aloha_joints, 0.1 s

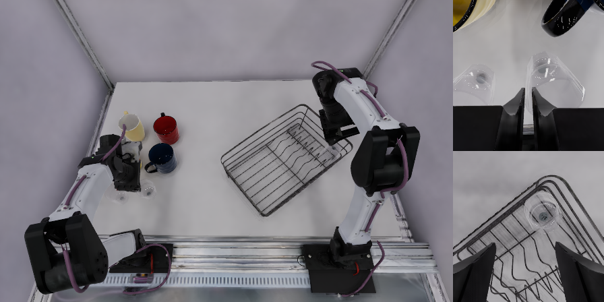R joints 6 113 101 -82 30 98, 369 -317 146, 0 -49 -87, -100 0 -1, 70. L joints 11 70 40 -43 5 11, 208 338 66, 31 -4 -95, -1 -100 4, 7. Camera -113 13 858, 50 3 -86, 1 -100 -3
[0.199, 1.216, 0.699, -0.750, 0.091, 0.189, 0.08, 0.100, 1.973, 1.771, -1.435, 0.517, 1.703, 0.81]

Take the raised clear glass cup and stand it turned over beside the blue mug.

[0.206, 1.214, 0.668, -0.751, 0.105, 0.165, 0.00, 0.097, 2.009, 1.755, -1.523, 0.588, 1.722, 0.81]
